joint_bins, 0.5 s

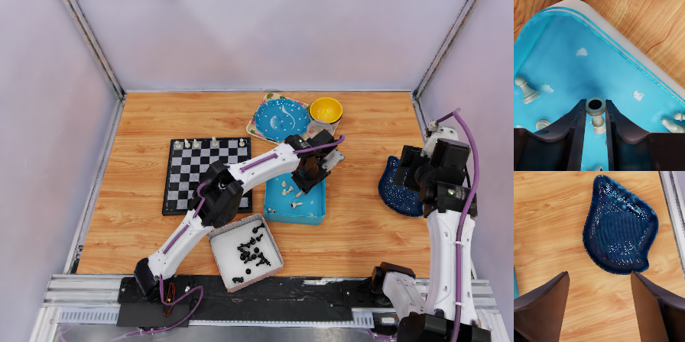R joints -15 52 56 -44 0 0, 254 -369 221, 73 -18 -65, -24 -97 0, 60. L joints -53 143 127 -55 2 2, 315 -121 29, 16 -29 -94, -82 -57 4, 17. Camera -169 11 958, 51 2 -86, 2 -100 -2

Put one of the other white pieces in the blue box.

128 128 128 128 128 128 177 128 126 125 131 128 129 0
